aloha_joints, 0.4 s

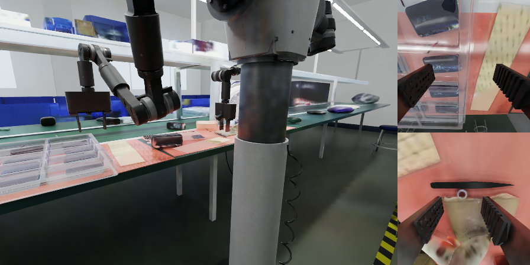R joints -13 78 -17 -96 74 72 10, 341 -179 38, 1 0 -100, 98 -20 1, 49. L joints -114 -107 86 -107 21 128 11, 473 439 97, 0 0 -100, 0 -100 0, 80. Camera -361 573 237, 76 -61 -21, -63 -78 0
[-1.985, -1.862, 1.497, -1.864, 0.372, 2.240, 0.184, 1.00, -0.232, 1.353, -0.301, -1.683, 1.286, 1.254, 0.173, 0.62]

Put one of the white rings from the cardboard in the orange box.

[-1.985, -1.862, 1.497, -1.864, 0.372, 2.240, 0.184, 1.00, -0.241, 1.355, -0.307, -1.675, 1.278, 1.247, 0.165, 0.40]
